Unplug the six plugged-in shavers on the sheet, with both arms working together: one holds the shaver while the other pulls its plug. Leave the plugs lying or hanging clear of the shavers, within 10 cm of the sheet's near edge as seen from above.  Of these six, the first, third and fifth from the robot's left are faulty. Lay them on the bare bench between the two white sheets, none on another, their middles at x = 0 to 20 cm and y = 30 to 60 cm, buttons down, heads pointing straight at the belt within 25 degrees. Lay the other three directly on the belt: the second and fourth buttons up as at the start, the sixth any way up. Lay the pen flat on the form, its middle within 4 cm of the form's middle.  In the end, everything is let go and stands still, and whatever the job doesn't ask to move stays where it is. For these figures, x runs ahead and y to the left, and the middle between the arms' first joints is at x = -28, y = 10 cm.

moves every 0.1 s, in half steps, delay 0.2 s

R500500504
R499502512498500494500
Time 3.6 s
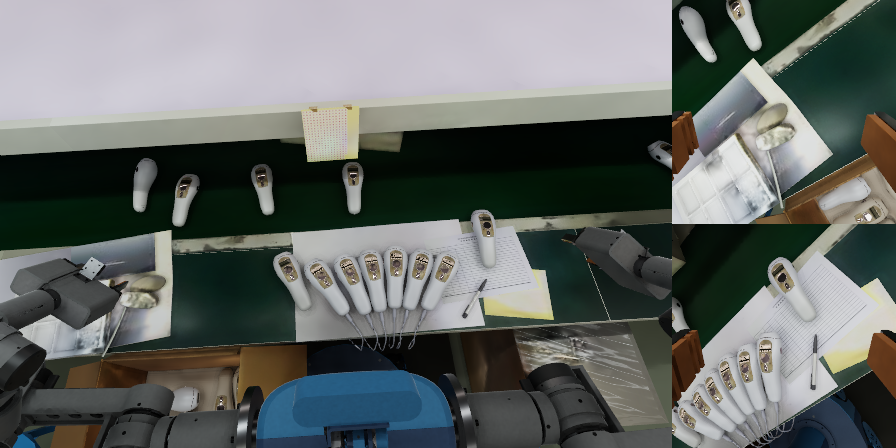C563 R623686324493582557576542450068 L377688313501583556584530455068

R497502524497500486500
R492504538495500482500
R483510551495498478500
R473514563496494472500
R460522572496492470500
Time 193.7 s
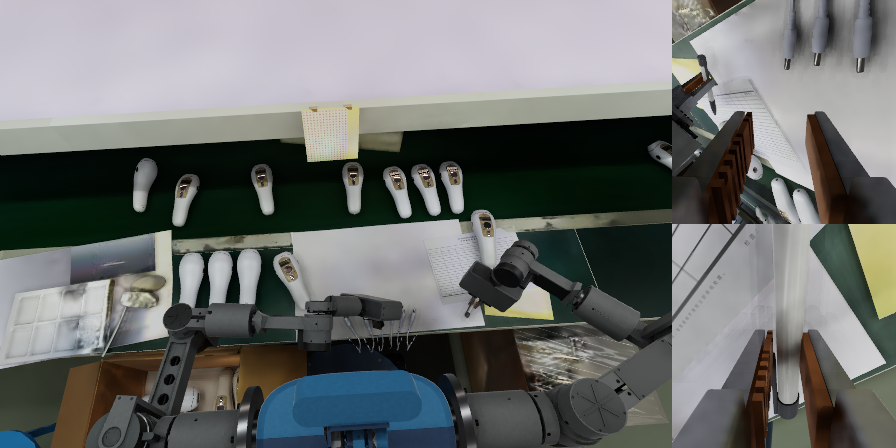C563 R594776319489598487581501442010 L536758313566573518426559533021

hold
hold
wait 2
R502500502500498500491
R505498512500490498491
R511494527500482498491
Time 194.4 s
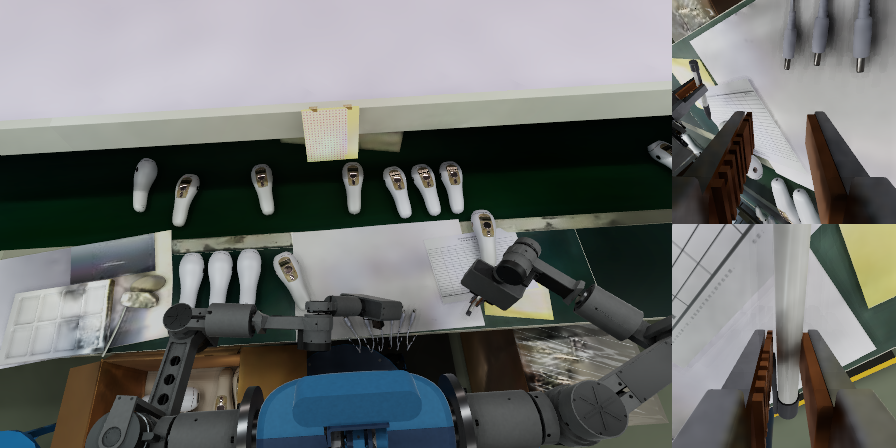C563 R594774319489598487581501442010 L536758313566573518426559533021

R514492537502474498491
R518490543502470498491
R519486547500466500491
R517484549500464500491
R516482545500464498491
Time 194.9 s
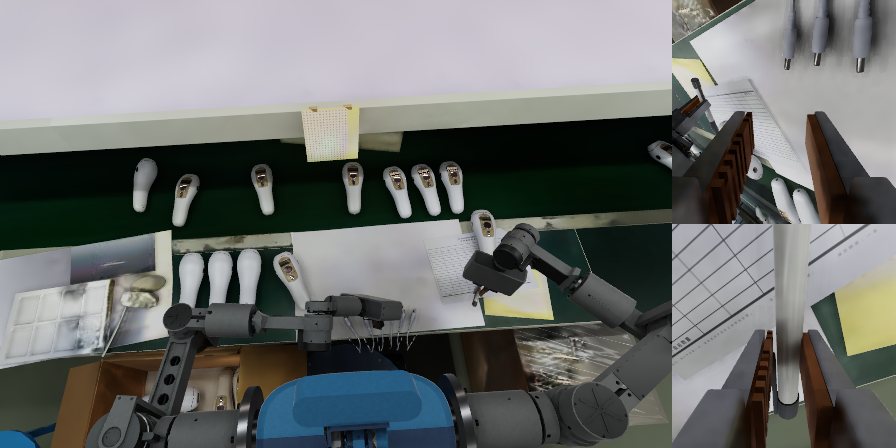C563 R599771329494599485594500465010 L536758313566573518426559533021

R514482541498466500491
R512482537498470500491
R508484530498474500491
R505488522498480502491
R501492512500488500491
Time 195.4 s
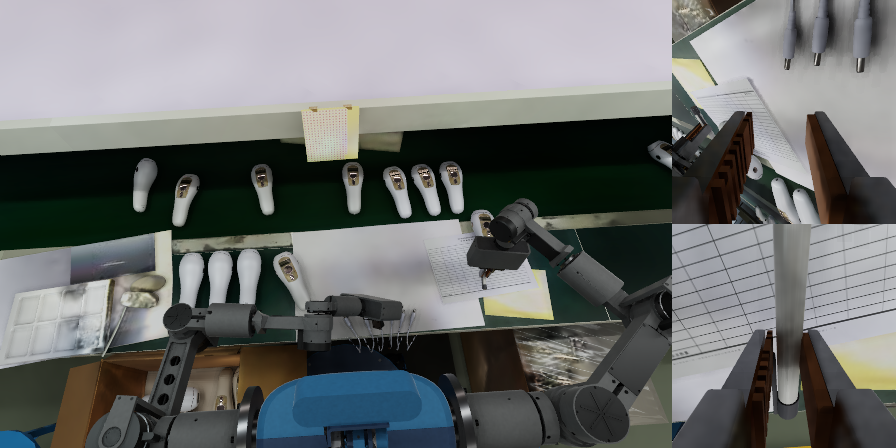C563 R603767340499599483600500495010 L536758313566573518426559533021

R500496504
hold
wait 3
R500510500
R502520500
R502524500
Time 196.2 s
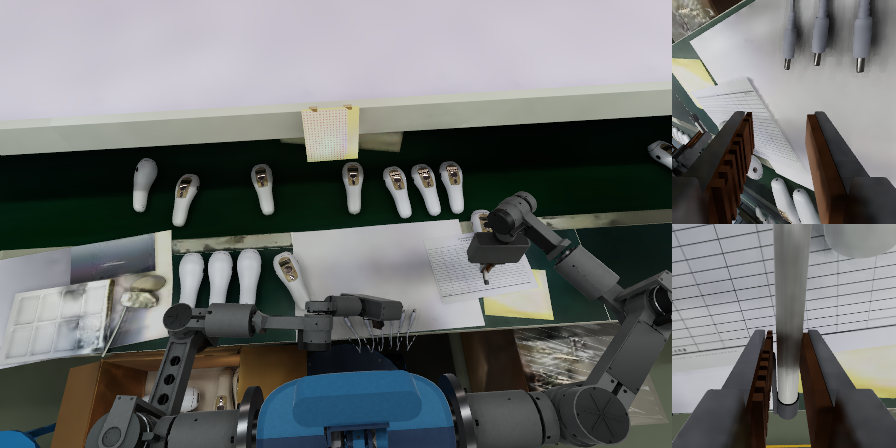C563 R603766341500599483600500500010 L536758313566573518426559533021

R500522500
R500520500
R500518498
R500516498
R502516500
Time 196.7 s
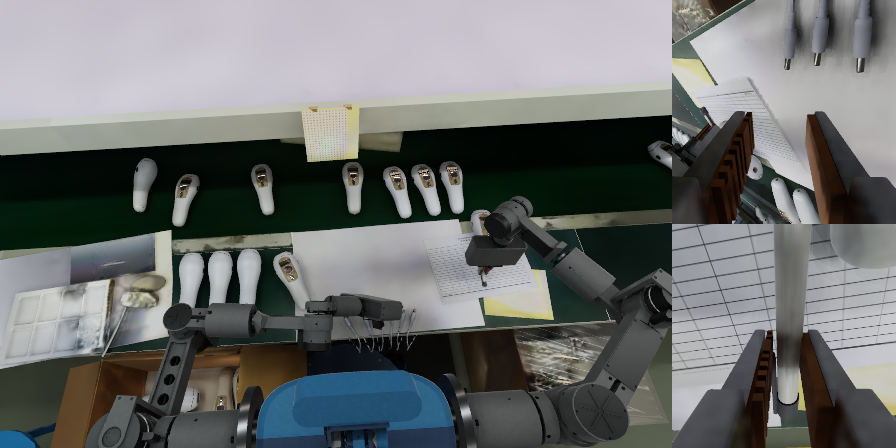C563 R603771341500599483600500500010 L536758313566573518426559533021

R500514500
R500512500
R500512500
R500510500
R500508500
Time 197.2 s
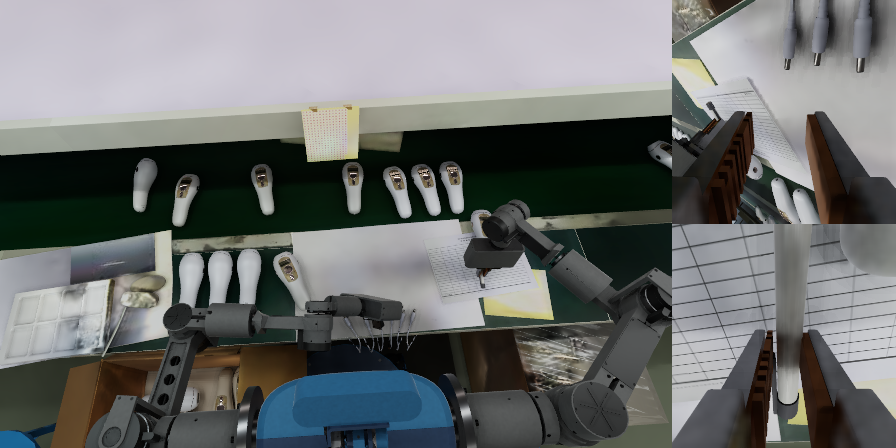C563 R603775341500599483600500500010 L536758313566573518426559533021

R500508500
R500508500500502502491
R500508500
R500506500
R500506500
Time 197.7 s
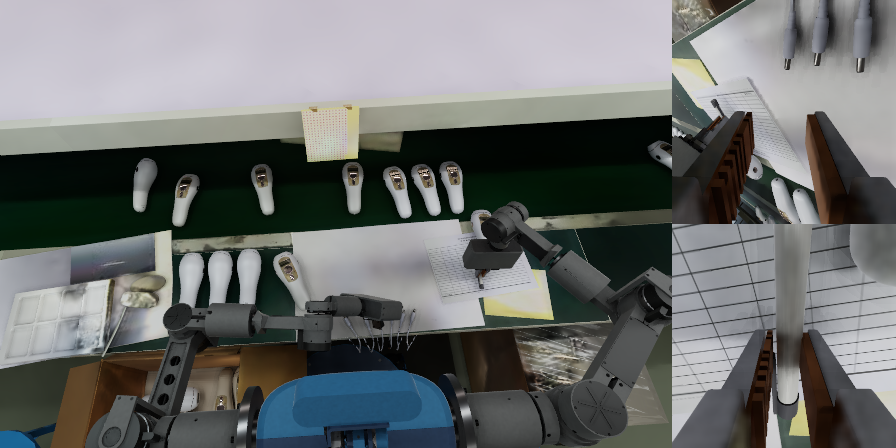C563 R603777341499599483600501500010 L536758313566573518426559533021

R500504500
R500504500
R500506500
R500506500
R500504500
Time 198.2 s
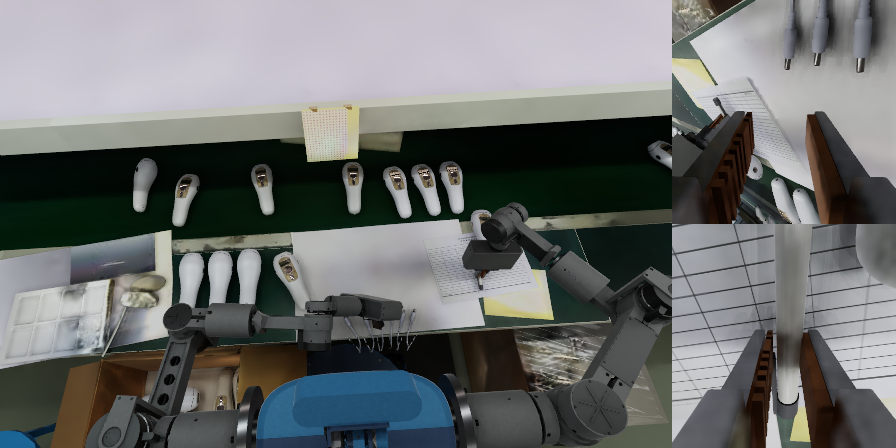C563 R603778341499599483600501499010 L536758313566573518426559533021

R500504500
R500506500
R500504500
R500504500
R500504500
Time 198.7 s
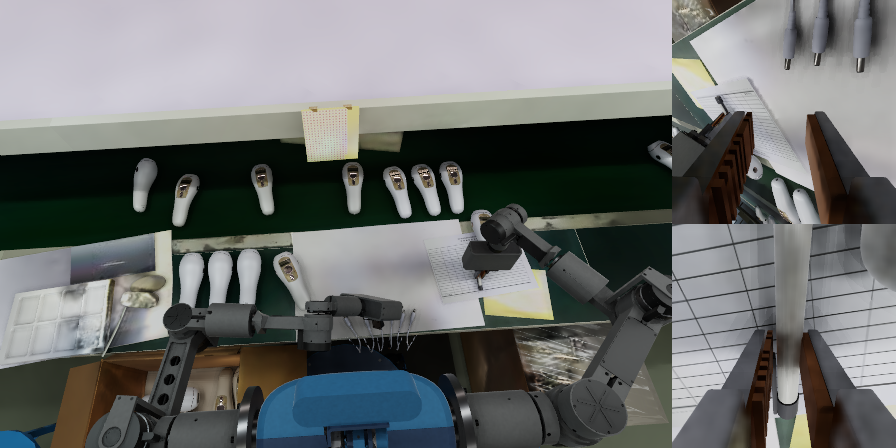C563 R603779341499599483600501499010 L536758313566573518426559533021

hold
hold
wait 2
R500500500500500500514
R500500500500500500513
hold
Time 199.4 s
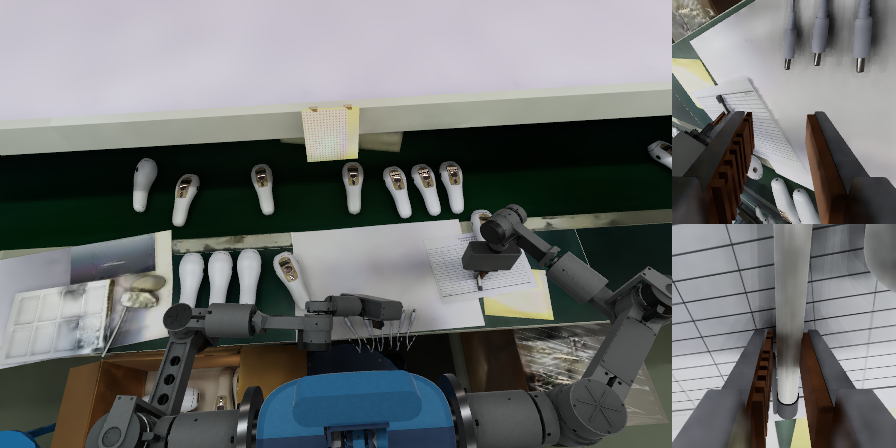C563 R603780341499599483600501499019 L536758313566573518426559533021

hold
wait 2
R500488500
R500476500
R500472500
R500472500
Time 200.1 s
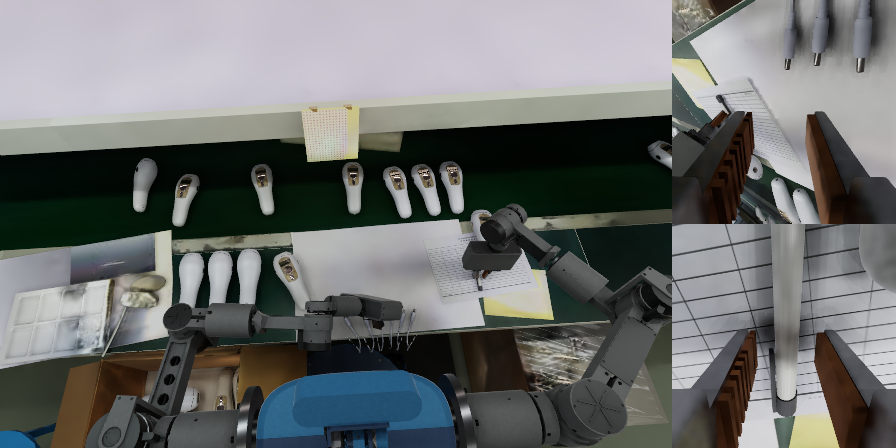C563 R603778341499599483600501500023 L536758313566573518426559533021

R500472500
R500472500
R500472500500498500500
R500476500
R500476500
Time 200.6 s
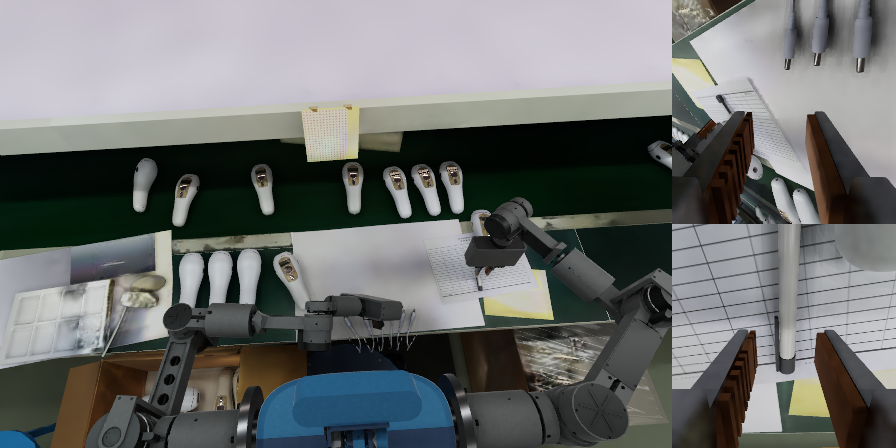C563 R603770341499599483600501500023 L536758313566573518426559533021

R500472500
R500472502
R500474502
R500486500
hold
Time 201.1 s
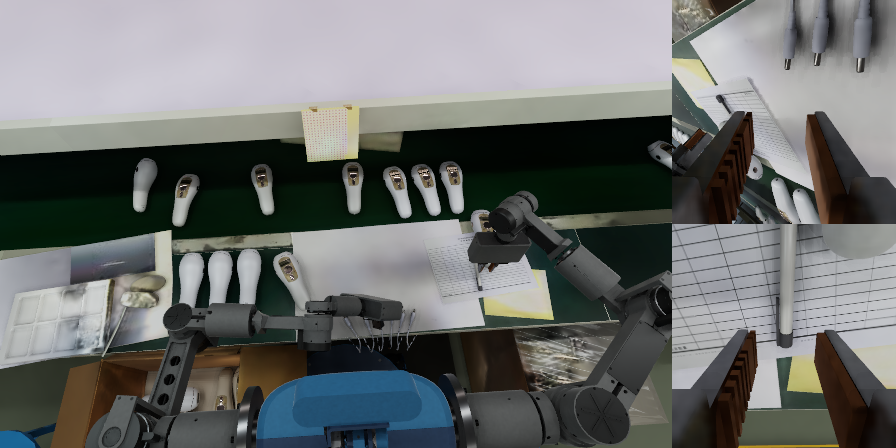C563 R603764341499599483600501501023 L536758313566573518426559533021

hold
hold
hold
hold
hold
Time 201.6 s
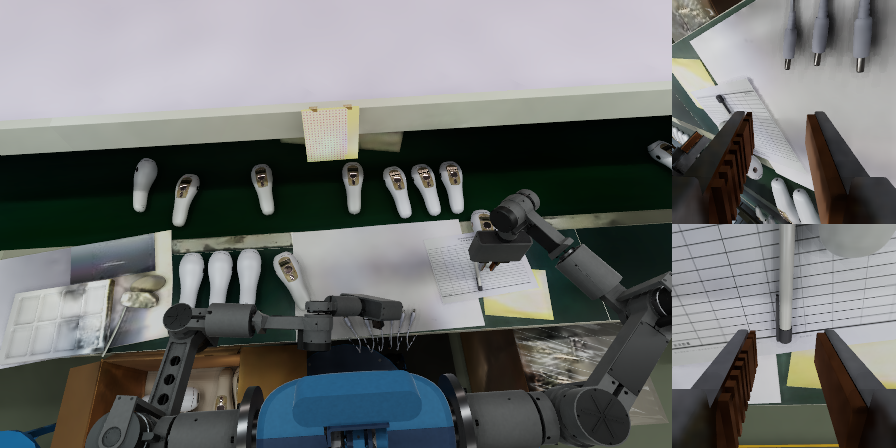C563 R603763341499599483600501501023 L536758313566573518426559533021

hold
hold
hold
hold
hold
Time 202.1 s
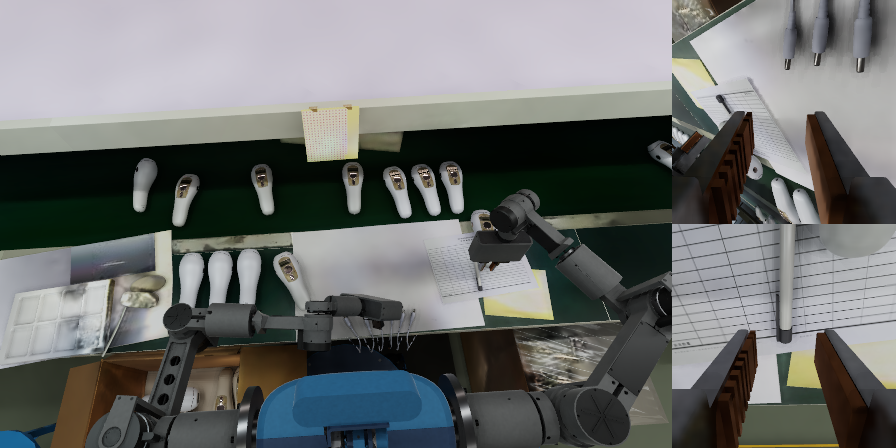C563 R603763341499599483600501501023 L536758313566573518426559533021

hold
hold
hold
hold
hold
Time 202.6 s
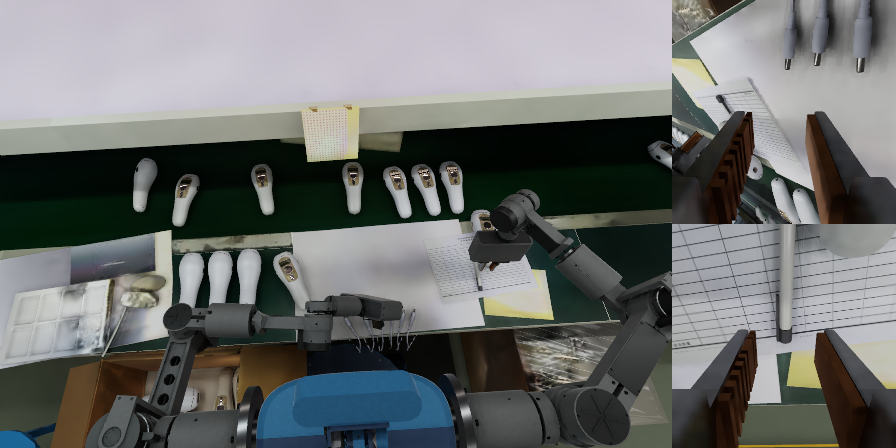C563 R603763341499599483600501501023 L536758313566573518426559533021

done
